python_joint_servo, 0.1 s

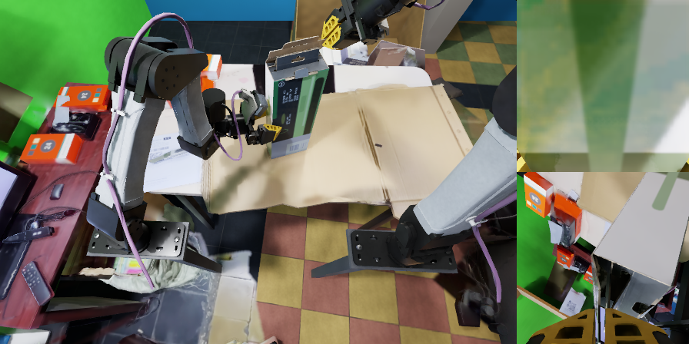R joints 11 103 95 -61 -33 79, 382 -114 400, 19 59 -78, -84 -32 -44, 2. L joints -25 140 42 82 45 10, 343 -9 183, 32 -93 -19, -95 -33 2, 60. Camera -84 -2 742, 43 5 -90, 5 -100 -3
right.servo_j([0.191, 1.800, 1.665, -1.073, -0.572, 1.379])
right.gripper.move(0.002)
left.servo_j([-0.438, 2.447, 0.741, 1.439, 0.788, 0.172])
left.gripper.move(0.060)

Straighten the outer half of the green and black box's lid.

right.servo_j([0.196, 1.800, 1.678, -1.067, -0.562, 1.391])
right.gripper.move(0.000)
left.servo_j([-0.440, 2.449, 0.738, 1.441, 0.794, 0.181])
left.gripper.move(0.047)
